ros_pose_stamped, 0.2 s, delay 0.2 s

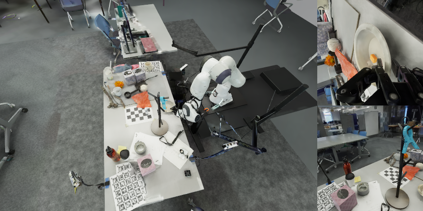R 460 -46 31, 36 -74 -57, -24 52 -82, 24. Camera 811 676 1298, -15 -53 -83, -96 28 0
pose: {position: {x: 0.4602, y: -0.0456, z: 0.0313}, orientation: {x: -0.196, y: 0.864, z: -0.451, w: 0.106}}
gripper: {position: 0.0237}

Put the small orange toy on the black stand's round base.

pose: {position: {x: 0.4582, y: -0.0249, z: 0.0762}, orientation: {x: -0.177, y: 0.903, z: -0.383, w: 0.083}}
